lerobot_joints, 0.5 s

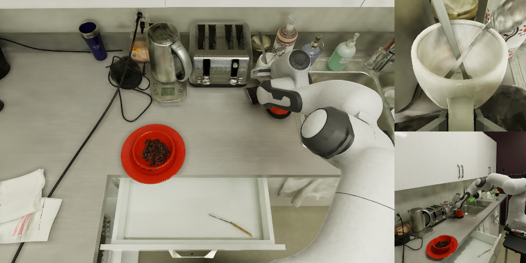R joints -26 77 24 -66 -39 166 51, 801 -102 272, 49 4 -87, 7 -100 0, 6. Camera 90 212 1141, 45 1 -89, 0 -100 -1
{"j1.pos": -25.8, "j2.pos": 77.5, "j3.pos": 23.6, "j4.pos": -65.8, "j5.pos": -38.7, "j6.pos": 166.2, "j7.pos": 51.0, "grip.pos": 7}

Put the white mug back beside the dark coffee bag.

{"j1.pos": -25.2, "j2.pos": 80.0, "j3.pos": 23.5, "j4.pos": -63.0, "j5.pos": -38.5, "j6.pos": 166.1, "j7.pos": 50.2, "grip.pos": 0}
